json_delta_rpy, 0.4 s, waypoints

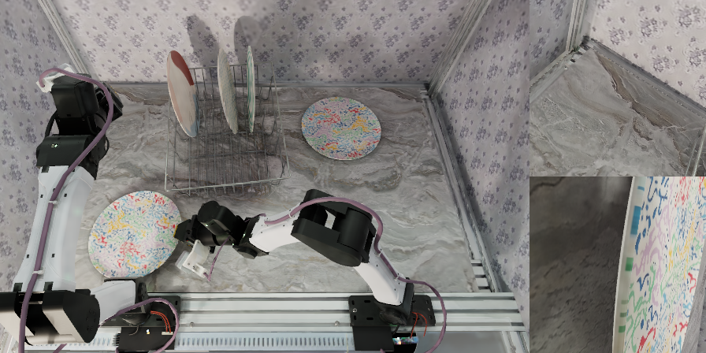R 182 222 39, 16 86 -49, 7 48 87, 5. L 363 367 345, 84 34 -43, 48 -83 28, 52. Camera -171 3 931, 51 0 -86, 0 -100 0

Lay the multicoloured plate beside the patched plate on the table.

{"right": {"position": {"x": -6.9, "y": -21.2, "z": -35.1}, "rotation": {"roll": -15.7, "pitch": 4.2, "yaw": -0.4}, "grip": 0.32}, "left": {"position": {"x": 0.1, "y": -0.2, "z": -0.2}}}
